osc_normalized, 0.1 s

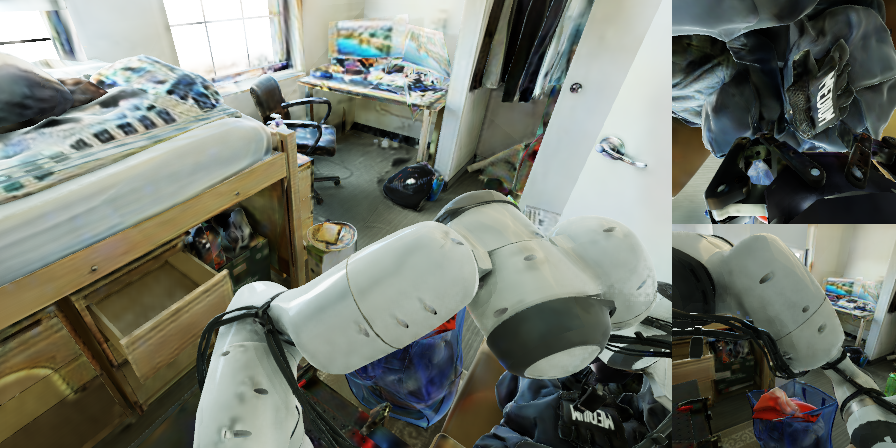R 517 -456 752, 0 3 -100, -100 9 0, 83. Camera -141 -230 1526, 66 47 -59, 58 -81 0

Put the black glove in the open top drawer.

[-0.002, 0.002, -0.004, 0.000, 0.000, 0.000, -0.87]
